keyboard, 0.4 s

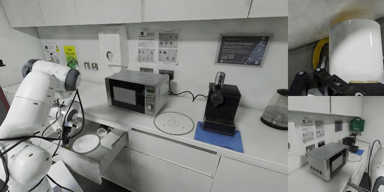R -610 745 779, -35 87 -35, -71 0 71, 87. Camera 580, 0 42 91, 100 1 0

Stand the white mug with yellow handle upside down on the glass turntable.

> w1 x4
